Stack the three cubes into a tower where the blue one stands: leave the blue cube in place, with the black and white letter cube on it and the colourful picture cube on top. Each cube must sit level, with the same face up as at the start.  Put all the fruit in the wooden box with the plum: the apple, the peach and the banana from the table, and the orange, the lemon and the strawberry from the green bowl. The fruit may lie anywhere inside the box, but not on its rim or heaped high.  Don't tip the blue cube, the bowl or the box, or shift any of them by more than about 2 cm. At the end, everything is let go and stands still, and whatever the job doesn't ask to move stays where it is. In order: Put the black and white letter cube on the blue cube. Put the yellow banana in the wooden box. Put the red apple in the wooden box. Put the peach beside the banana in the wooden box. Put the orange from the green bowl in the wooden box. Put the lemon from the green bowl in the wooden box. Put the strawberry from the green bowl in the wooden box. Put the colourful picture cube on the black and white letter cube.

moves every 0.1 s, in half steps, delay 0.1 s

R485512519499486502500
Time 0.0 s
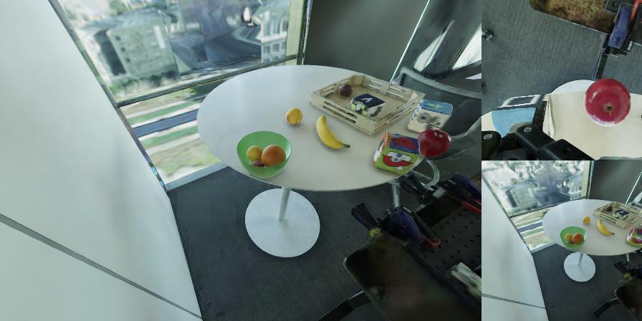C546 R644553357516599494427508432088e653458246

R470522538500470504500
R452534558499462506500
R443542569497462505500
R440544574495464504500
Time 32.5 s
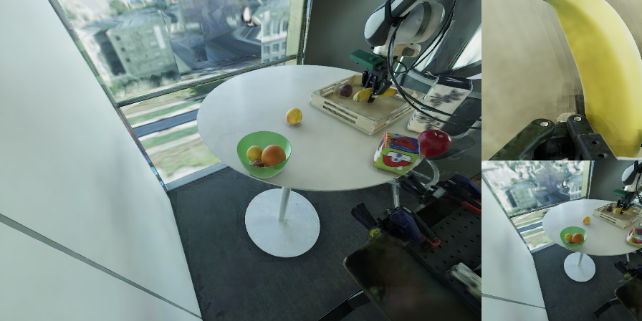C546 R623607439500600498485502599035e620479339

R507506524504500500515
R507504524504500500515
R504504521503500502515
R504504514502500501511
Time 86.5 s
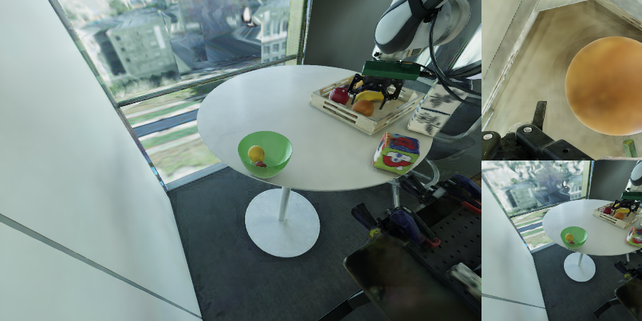C546 R606599413499600501411499546089e624462320

R436404450508468502477
R428424439508468502477
R430446433507470499480
R457470451504478497489
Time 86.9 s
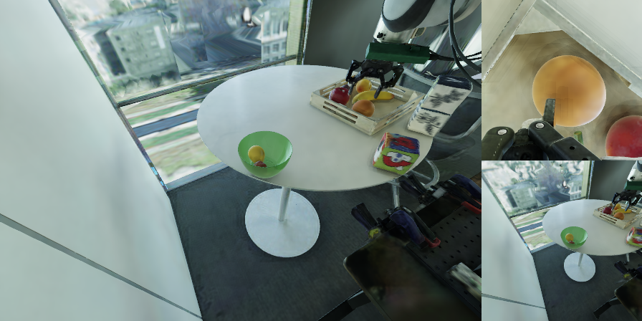C546 R595586408495600506406493534072e626456309

R456482455505478496500
R452488459506476497500
R439488457510474499500
R451490468510480499500
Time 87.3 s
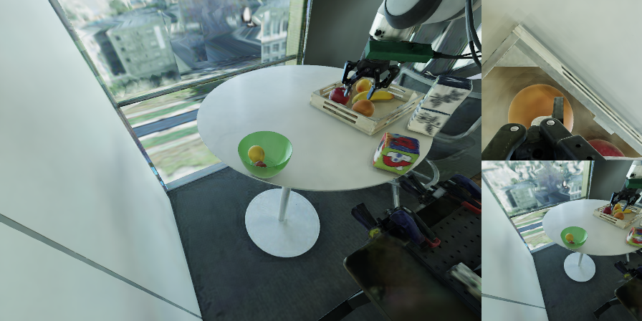C546 R587582400493600507403492523066e627454303

R448492466510480499500
R444494464510478499500
R433494460512474500500
R449496469510480499500
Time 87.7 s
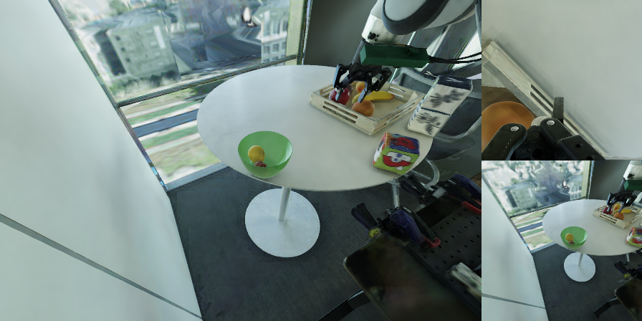C546 R577581394491599509401490513066e627453299

R445496467510478499500
R442496468510478499500
R432496462512474500500
R447496472510480499500
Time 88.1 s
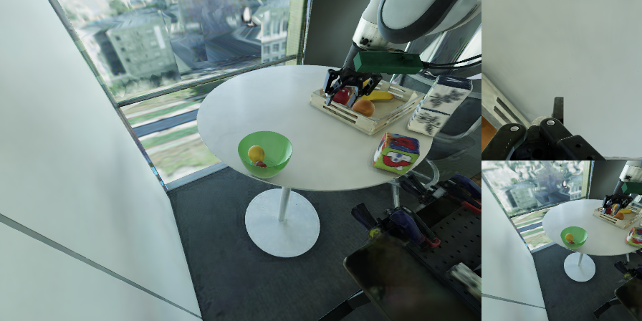C546 R567581388489599511401488502066e626452297

R444498469512478500500
R440498469512478500500
R430498461511474501500
R445498471509480500500
